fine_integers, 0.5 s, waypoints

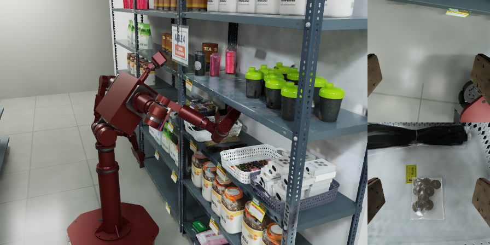R 699 -247 95, 11 67 -74, 99 -14 3, 74. L 382 405 -417, 23 0 -97, 1 -100 0, 74. Base. Head -30 56. Camera -483 -1848 814, 46 82 -34, 87 -49 0
69867,-24735,9460,-19311,-16899,-7759,7400,38221,40497,-41693,-31206,-222,-3559,7400,0,0,0,-5243,9781

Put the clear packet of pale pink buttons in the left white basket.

69537,-26737,11676,-18425,-16123,-8874,7400,38232,40481,-41697,-31208,-206,-3577,7400,0,0,-27,-5249,9796
